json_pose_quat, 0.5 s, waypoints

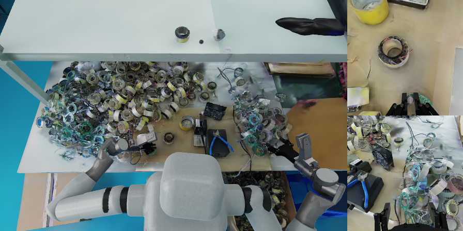R 259 -448 248, 76 30 -58, 36 -93 -1, 70. L 296 143 37, 20 -61 -77, -96 -28 -2, 11. Camera -26 52 1165, 42 -2 -91, 0 -100 2
{"right": {"position": [0.259, -0.448, 0.248], "rotation": [0.088, -0.874, -0.158, -0.451], "gripper": 0.070}, "left": {"position": [0.296, 0.143, 0.037], "rotation": [0.196, 0.749, -0.567, 0.280], "gripper": 0.011}}

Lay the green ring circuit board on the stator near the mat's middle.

{"left": {"position": [0.301, 0.134, 0.057], "rotation": [0.178, 0.655, -0.683, 0.270], "gripper": 0.004}}
